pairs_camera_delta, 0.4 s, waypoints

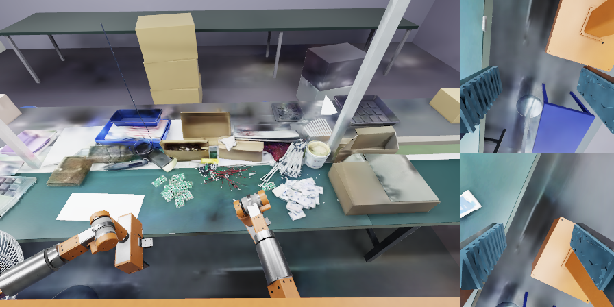R 117 308 842, 32 53 79, 45 65 -62, 61. L -306 359 784, 11 66 75, 28 70 -66, 71. Base. Camera 954, 0 -69 -73

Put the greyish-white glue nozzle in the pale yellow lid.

R: rotation rx=-0.1 ry=-0.1 rz=+0.0 grip=-1 | L: position x=+0 y=+0 z=+0 rotation rx=+0.1 ry=-0.1 rz=+0.0 grip=-1 | base forward=+20 left=+0 turn_left=+0.0
